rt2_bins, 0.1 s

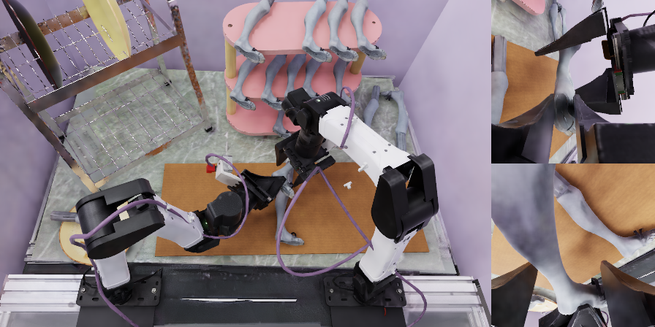R 279 -120 133, 5 1 -100, -84 -54 -4, 70. L 243 -84 151, 82 -57 -5, -17 -33 93, 22. Camera -184 19 944, 52 -2 -86, 0 -100 3

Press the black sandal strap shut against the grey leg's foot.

0 128 131 128 128 128 128 46 128 128 128 128 128 128 255
